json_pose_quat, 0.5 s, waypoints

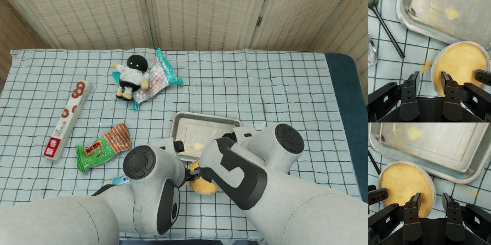R 395 -126 65, -5 28 -96, 20 -94 -29, 36. L 372 -8 64, 7 -26 -96, 20 -94 27, 36. Camera 241 -26 860, 37 4 -93, 5 -100 -2
{"right": {"position": [0.395, -0.126, 0.065], "rotation": [0.145, -0.984, -0.104, 0.008], "gripper": 0.036}, "left": {"position": [0.372, -0.008, 0.064], "rotation": [0.132, 0.985, 0.105, 0.021], "gripper": 0.036}}

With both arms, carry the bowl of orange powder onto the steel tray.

{"right": {"position": [0.399, -0.130, 0.061], "rotation": [0.138, -0.985, -0.106, 0.016], "gripper": 0.000}, "left": {"position": [0.373, -0.013, 0.060], "rotation": [0.137, 0.985, 0.106, 0.012], "gripper": 0.000}}
